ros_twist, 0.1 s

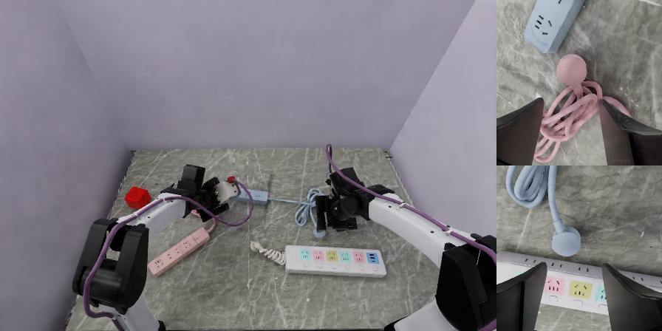R 318 -193 80, 36 12 -93, 6 -99 -11, 61. L 413 185 68, 49 -42 -76, -86 -39 -33, 60. Camera -74 60 823, 66 0 -75, 0 -100 0

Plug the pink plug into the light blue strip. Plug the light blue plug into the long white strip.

right_twist: {linear: {x: -0.002, y: 0.014, z: -0.005}, angular: {x: -0.02, y: 0.08, z: 0.05}}
right_gripper: {position: 0.061}
left_twist: {linear: {x: 0.008, y: -0.007, z: -0.004}, angular: {x: 0.05, y: 0.04, z: -0.04}}
left_gripper: {position: 0.060}
